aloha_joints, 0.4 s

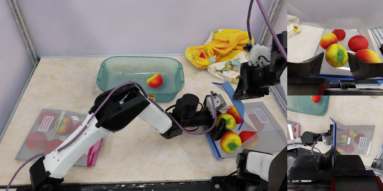R joints -16 51 60 -65 -25 -11, 199 -293 222, 60 27 -75, 13 -96 -25, 4. L joints -64 146 89 50 17 2, 238 -308 41, 15 -98 -11, -99 -15 1, 86. Camera -332 30 750, 72 -4 -69, -6 -100 0
[-1.120, 2.544, 1.560, 0.864, 0.290, 0.038, 0.99, -0.277, 0.883, 1.056, -1.136, -0.443, -0.183, 0.05]

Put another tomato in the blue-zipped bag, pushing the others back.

[-1.097, 2.294, 1.316, 0.830, 0.300, 0.042, 1.00, -0.271, 0.879, 1.051, -1.131, -0.425, -0.183, 0.00]
